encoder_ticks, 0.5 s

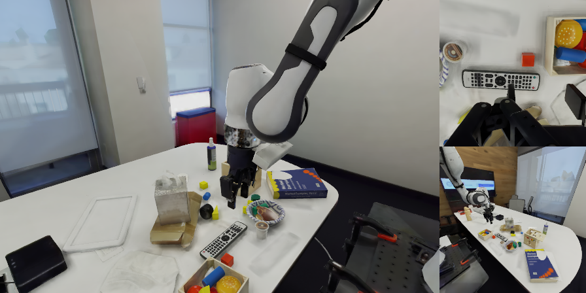R joints 1 11 8 -145 -5 159 10, 467 84 244, 5 0 -100, -5 100 0, 59. Camera 150 529 609, 61 -71 -36, -77 -64 -2
2060,2170,2143,396,1988,3856,2165,59

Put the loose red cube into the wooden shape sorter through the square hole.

2108,2335,2095,473,1931,3942,2226,53
